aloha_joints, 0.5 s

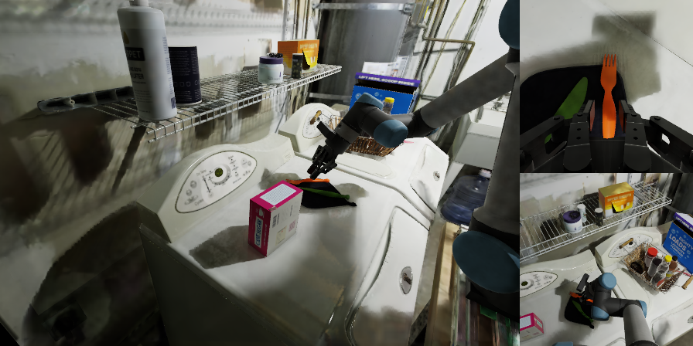R joints -214 -75 123 -145 -61 -75, 557 -71 50, 37 34 -87, 67 -74 0, 30. Camera 275 679 498, 48 -71 -51, -81 -59 5
[-3.738, -1.309, 2.144, -2.537, -1.062, -1.302, 0.35]

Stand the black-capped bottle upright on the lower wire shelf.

[-3.750, -1.351, 2.125, -2.466, -1.061, -1.317, 0.61]
